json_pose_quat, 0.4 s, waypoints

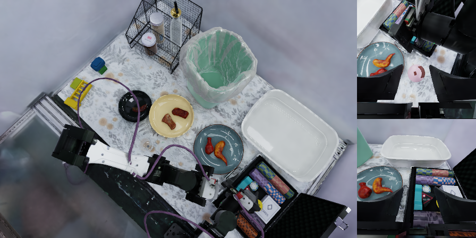R 327 -319 89, 98 -8 -16, -7 -99 11, 91. L 225 -207 117, 36 -80 -49, -91 -41 1, 76. Camera 188 -95 963, 18 16 -97, 66 -75 0
{"right": {"position": [0.327, -0.319, 0.089], "rotation": [0.062, 0.761, 0.009, 0.646], "gripper": 0.091}, "left": {"position": [0.225, -0.207, 0.117], "rotation": [0.276, 0.726, -0.465, 0.425], "gripper": 0.076}}

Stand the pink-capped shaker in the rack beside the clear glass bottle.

{"right": {"rotation": [0.062, 0.760, 0.009, 0.647]}, "left": {"position": [0.223, -0.202, 0.102], "rotation": [0.271, 0.730, -0.466, 0.419], "gripper": 0.077}}
